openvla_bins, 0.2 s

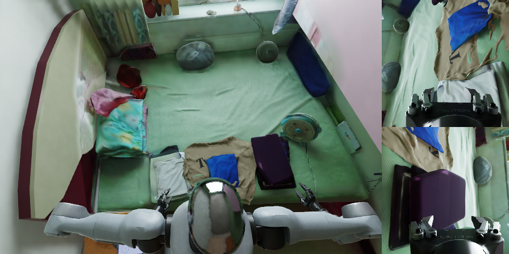R 659 369 1219, -27 -56 79, -3 -81 -59, 75. L -125 400 1192, 39 -41 83, 13 91 39, 59. Camera 1462, -2 -49 -87

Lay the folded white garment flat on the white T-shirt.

done
